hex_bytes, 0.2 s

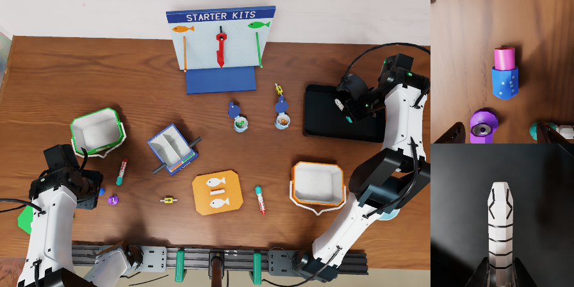R 420 792 306, -9 99 13, 87 2 50, 12. L -368 792 57, -17 98 2, 13 1 99, 45. Camera 874, 0 97 25, 100 0 0

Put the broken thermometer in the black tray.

7D78158B88037FB80FFFF800800800800800800861
